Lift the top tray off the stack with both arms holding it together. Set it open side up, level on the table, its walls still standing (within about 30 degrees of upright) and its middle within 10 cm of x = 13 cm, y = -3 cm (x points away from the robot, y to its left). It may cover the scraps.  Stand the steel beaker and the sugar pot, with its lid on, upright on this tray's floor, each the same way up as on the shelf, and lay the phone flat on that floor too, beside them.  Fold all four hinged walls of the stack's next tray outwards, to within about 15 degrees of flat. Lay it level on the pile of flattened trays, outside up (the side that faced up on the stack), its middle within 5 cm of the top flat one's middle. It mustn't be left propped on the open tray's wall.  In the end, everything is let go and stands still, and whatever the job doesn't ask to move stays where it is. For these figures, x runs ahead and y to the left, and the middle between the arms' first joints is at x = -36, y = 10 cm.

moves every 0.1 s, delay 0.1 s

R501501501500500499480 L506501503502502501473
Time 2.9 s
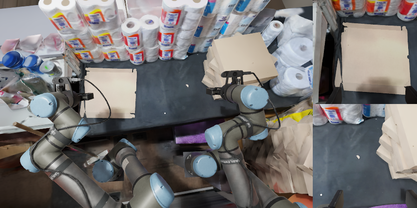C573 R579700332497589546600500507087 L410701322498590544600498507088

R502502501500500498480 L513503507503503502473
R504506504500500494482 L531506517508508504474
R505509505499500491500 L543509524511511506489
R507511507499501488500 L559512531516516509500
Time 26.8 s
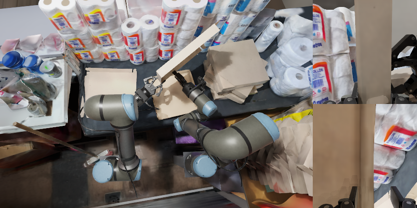C573 R528738370447528580537593492050 L513732362574474562567521429039

R488527500
R499528515
R496524516
R492517519
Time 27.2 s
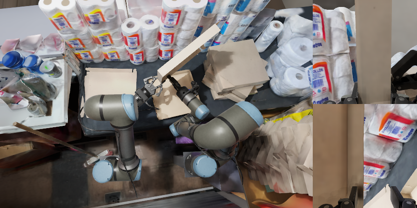C573 R522747369447528580536593492050 L513732362574474562567521429039

R489513521
R490504514
R495499506
R508486483
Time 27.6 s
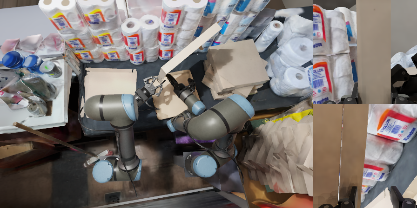C573 R519751375447528580537593492050 L513732362574474562567521429039

R518474466
R523449466498501498500
R520431479495502495500
R518416488494503494500
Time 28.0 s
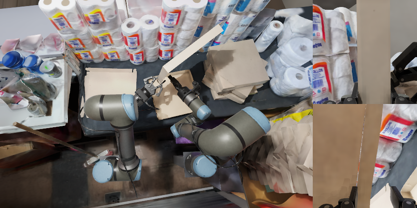C573 R525739366448531579538592490050 L513732362574474562567522429039

R519416488493503494500
R519416489493503495500
R519416488493502495500
R518417488493502495500
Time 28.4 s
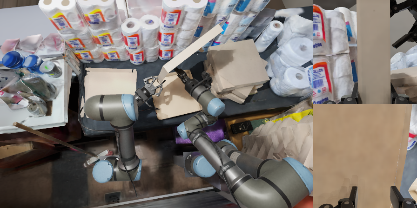C573 R532709362453542578545587480050 L513732362574474562567521429039

R519417488493502495500
R518422489494503495500
R517429490494503495500
R507445492497501497500
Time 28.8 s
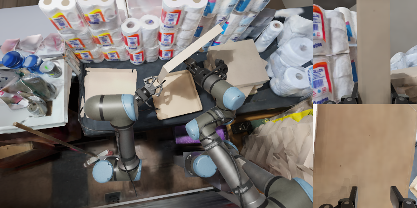C573 R538679358459551575549582471050 L513732362574474562567521429039

R499456493
R492465495
R491463496
R490464497
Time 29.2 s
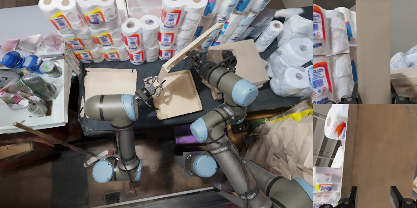C573 R538663356460554574551581470050 L513732362574474562567521429039

R491466498
R493475499494503495500
R494484501488505491500
R494488502481506486500
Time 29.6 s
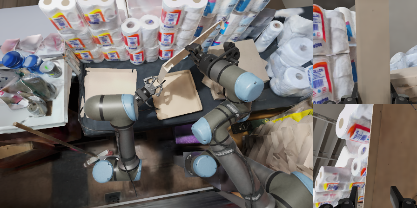C573 R535652355463558573553578465050 L513732362574474562567521429039

R493488503479506484500
R494486503478507483500
R493487503479508483500
R494488503480507485500
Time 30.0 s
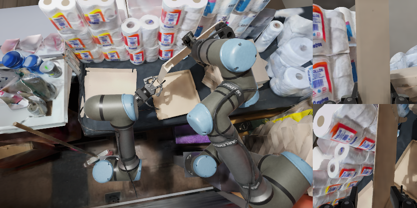C573 R533647356483580557562554443050 L513732362574474562567521429039

R494488502481506486500
R495491502484505488500
R495491502487505490500
R497496502493503494500
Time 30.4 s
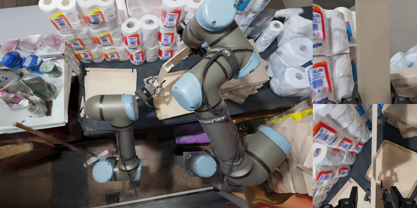C573 R531643356502593538565528429050 L513732362574474562567521429039

R499498501497501498500
hold
hold
hold
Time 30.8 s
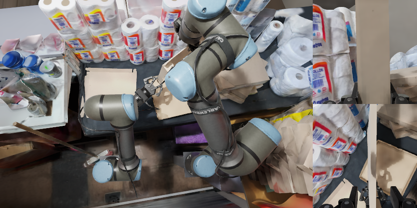C573 R530643357505594533564522427050 L513732362574474562567521429039

hold
R505499504499500501500
R510499507498499503500
R520499516495498506500
R525501522493497508500
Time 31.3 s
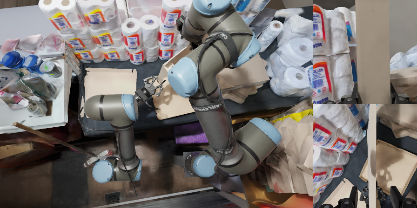C573 R533642358503595532564522427050 L513732362574474562567521429039

R522511524493498507500
R514522519495499505500
R504534514
R501537511
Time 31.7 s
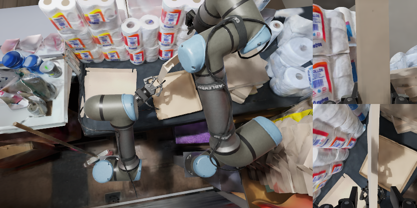C573 R539647366495597524564522427050 L513732362574474562567521429039

R498538509
R498536509
R498528507
R499520504
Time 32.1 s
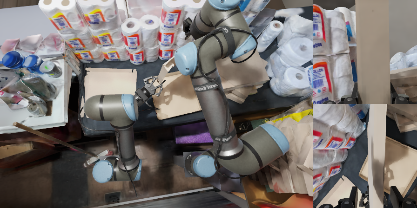C573 R539660370494597524564522426050 L513732362574474562567521429039

R500508502
R500504500
hold
hold
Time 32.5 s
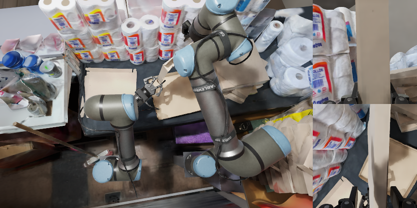C573 R539664370494597524564522426050 L513732362574474562567521429039

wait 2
R500500500500500500460
R500500500500500500460
R500500500500500500460
R500500500500500500468
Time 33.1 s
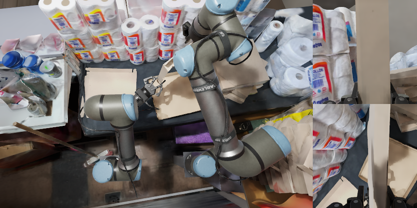C573 R539664370494597524564522426024 L513732362574474562567521429039

R500500500500500500483
R500500500500500500493
hold
hold
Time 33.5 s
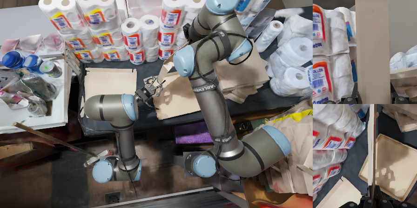C573 R539664370494597524564522426002 L513732362574474562567521429039

L500500500500500500523
L500500500500500500523
L499490498499495499523
L499479495499490498516
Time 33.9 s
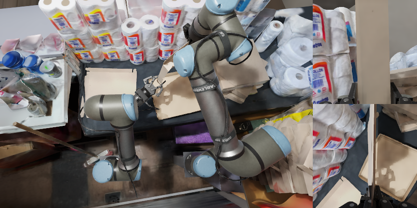C573 R539664370494597524564522426002 L512732362574474562567521429052

L498456489498479497505
L497441485498472495500
L497432481498468494500
L497433482498469494500
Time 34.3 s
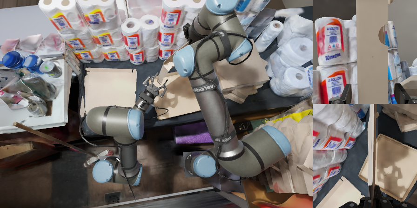C573 R539664370494597524564522426002 L512716359553473580585516450063

L497435482498470495500
L496435481498470495500
L496436482498471494500
L497437482498472494500
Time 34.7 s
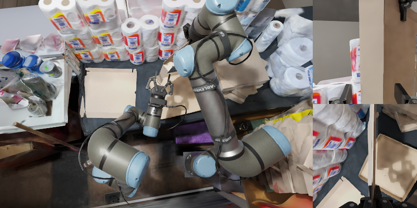C573 R539664370494597524564522426002 L511693352516473595599509486063

L493455484498480496500
L489472485499487497500
L479490486500495499500
L474495485
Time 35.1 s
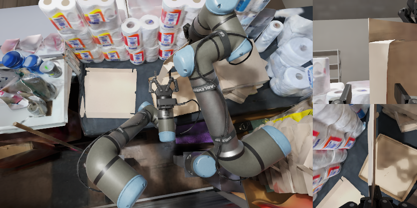C573 R539664370494597524564522426002 L508679347492475597600504509063

L468500487
L468499489
L469499492
L469498493
